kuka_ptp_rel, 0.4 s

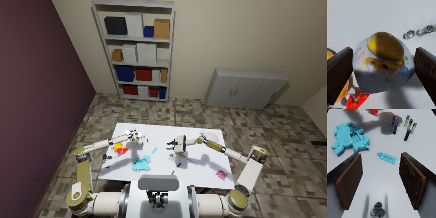R joints -19 45 -98 112 36 -51, 450 -68 186, 11 78 -62, 99 -13 1, 41. L joints 14 62 -93 -56 85 -62, 577 266 120, 32 16 -93, -6 -98 -19, 68. Camera -73 -5 1317, 65 -1 -76, 1 -100 2

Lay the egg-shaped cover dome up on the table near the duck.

R: GRIP(41.2)
L: PTP_REL {A1 7.27, A2 6.37, A3 8.63, A4 17.37, A5 9.78, A6 -35.02}
L: GRIP(53.7)
